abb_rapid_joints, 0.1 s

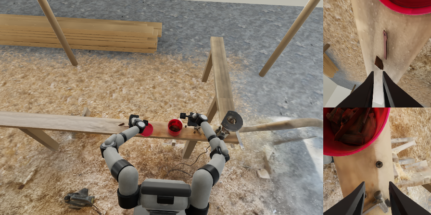R joints -44 28 -43 -65 -14 20 -64, 570 -178 94, 10 25 -96, 99 -13 7, 33. L joints -49 31 -69 -76 -34 51 -55, 541 276 89, 28 42 -86, -95 -1 -31, 12. Camera -98 23 1357, 53 2 -85, 6 -100 2
T_ROB_R: MoveAbsJ [-43.8,28.1,-43.4,-65.1,-13.9,19.9,-64.2], vmax, fine, tool0;
T_ROB_R: g_MoveTo 33.3;
T_ROB_L: MoveAbsJ [-49.2,31.5,-69.3,-75.7,-33.6,50.9,-55.1], vmax, fine, tool0;
T_ROB_L: g_MoveTo 12.5;

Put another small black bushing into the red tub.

T_ROB_R: MoveAbsJ [-43.0,27.0,-42.4,-63.4,-14.5,18.8,-63.5], vmax, fine, tool0;
T_ROB_R: g_MoveTo 34.3;
T_ROB_L: g_MoveTo 12.9;
